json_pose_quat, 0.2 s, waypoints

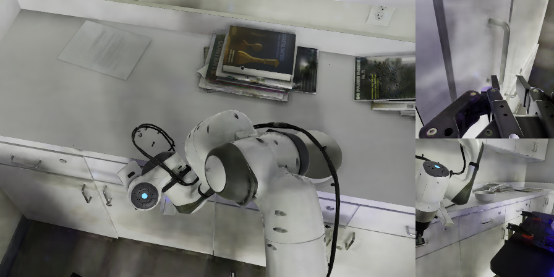R 544 347 -83, 52 10 -85, -84 24 -49, 28. Camera -140 191 1239, 54 -4 -84, -8 -100 0
{"arm": {"position": [0.544, 0.347, -0.083], "rotation": [0.243, -0.605, 0.747, -0.128], "gripper": 0.028}}

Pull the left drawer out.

{"arm": {"position": [0.546, 0.346, -0.084], "rotation": [0.243, -0.605, 0.747, -0.129]}}
